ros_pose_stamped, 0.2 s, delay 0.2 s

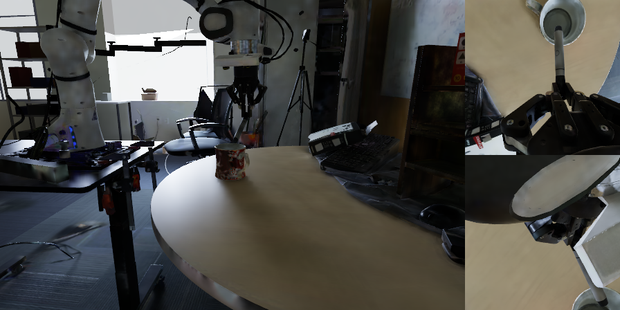R 592 -33 180, 3 5 -100, -94 33 -1, 17. Camera 631 -951 269, -9 97 -24, 100 9 0
pose: {position: {x: 0.5919, y: -0.0325, z: 0.1799}, orientation: {x: -0.579, y: 0.815, z: 0.012, w: 0.029}}
gripper: {position: 0.0172}

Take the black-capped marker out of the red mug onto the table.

pose: {position: {x: 0.5823, y: -0.0401, z: 0.1857}, orientation: {x: -0.571, y: 0.821, z: 0.007, w: 0.010}}
gripper: {position: 0.0000}
